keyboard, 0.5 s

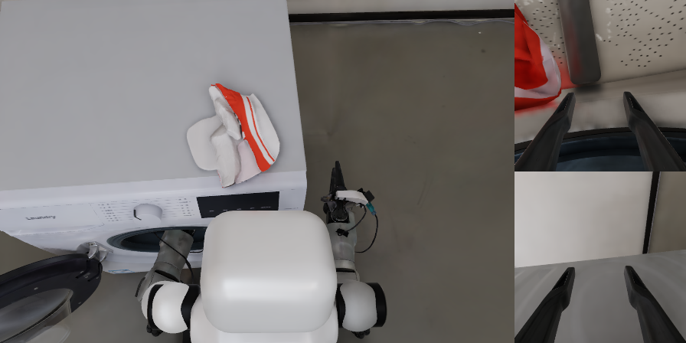R 221 1120 405, 5 10 99, -6 99 -10, 41. L -86 1160 334, 71 27 65, 44 -89 -11, 41. Camera 1610, 0 94 33, 100 0 0

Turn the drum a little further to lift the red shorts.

L> d3 f15 w2 k7 q1 j7
